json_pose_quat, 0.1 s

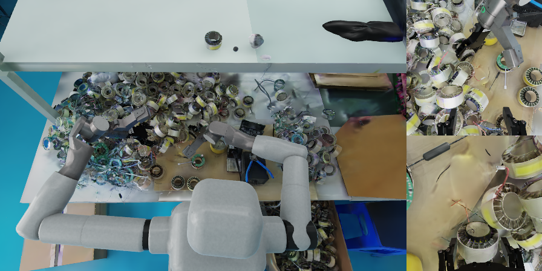R 498 72 49, 37 32 -87, 54 69 49, 69. L 397 252 243, 23 -61 -76, -94 -35 -1, 70. Camera -26 52 1165, 42 -2 -91, 0 -100 2
{"right": {"position": [0.498, 0.072, 0.049], "rotation": [0.126, 0.325, 0.911, 0.222], "gripper": 0.069}, "left": {"position": [0.397, 0.252, 0.243], "rotation": [0.196, 0.769, -0.537, 0.287], "gripper": 0.070}}

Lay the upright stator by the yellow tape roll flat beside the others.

{"right": {"position": [0.501, 0.075, 0.039], "rotation": [0.125, 0.326, 0.911, 0.221], "gripper": 0.070}}
